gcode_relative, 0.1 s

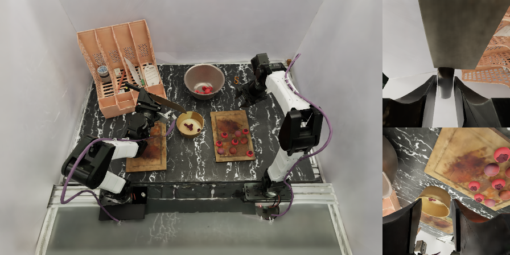R 364 -214 166, 25 11 -96, -87 -42 -27, 42. L 379 209 229, 99 -16 4, 9 31 -95, 22. Camera -203 23 971, 48 -1 -88, -4 -100 -1

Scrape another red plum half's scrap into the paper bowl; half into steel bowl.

T1 G91 G1 X-9.8 Y-7.0 Z-6.8 A-0.6 B1.3 C0.3 S42.6
T2 G91 G1 X0.0 Y0.0 Z0.0 A0.0 B0.0 C0.0 S0.0
